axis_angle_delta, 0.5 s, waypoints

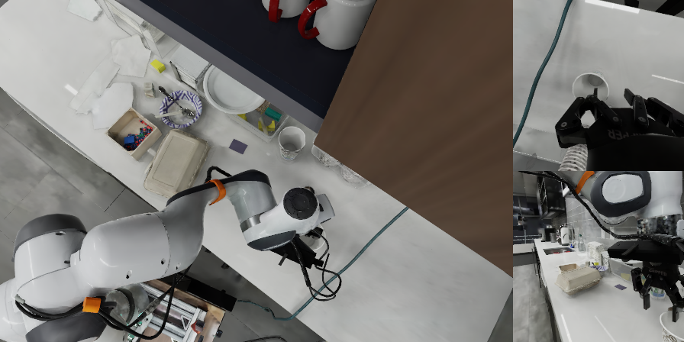R 425 -408 119, 0 -10 -100, 3 99 -10, 65. Camera 270 -346 1125, 26 11 -96, 39 -92 0

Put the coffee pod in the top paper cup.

position: -0.2 -0.2 0.0; rotation: -0.54 0.83 0.13 0.6; gripper: 6.7
